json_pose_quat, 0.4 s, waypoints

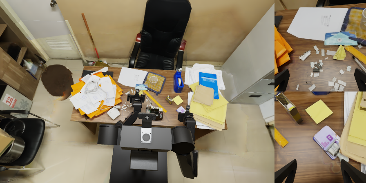R 281 -328 128, 64 1 -77, -1 -100 -2, 69. L 425 81 140, 80 13 -59, 7 -99 -12, 99. Camera -159 48 1349, 46 1 -89, 6 -100 2
{"right": {"position": [0.281, -0.328, 0.128], "rotation": [0.009, -0.941, 0.008, -0.337], "gripper": 0.069}, "left": {"position": [0.425, 0.081, 0.140], "rotation": [0.069, -0.890, -0.004, -0.450], "gripper": 0.099}}

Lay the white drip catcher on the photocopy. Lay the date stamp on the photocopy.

{"right": {"position": [0.240, -0.356, 0.110], "rotation": [-0.001, -0.960, -0.001, -0.279], "gripper": 0.055}, "left": {"position": [0.320, 0.145, 0.121], "rotation": [0.108, -0.898, -0.189, -0.382], "gripper": 0.100}}
